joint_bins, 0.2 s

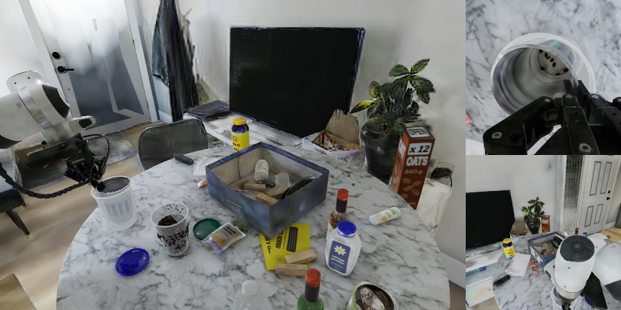R joints 36 21 8 -129 -35 145 32, 404 339 142, 17 -21 -96, -62 74 -26, 8. Camera 157 -415 579, 67 58 -47, 63 -78 -7

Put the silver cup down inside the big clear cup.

128 128 128 128 128 128 128 23
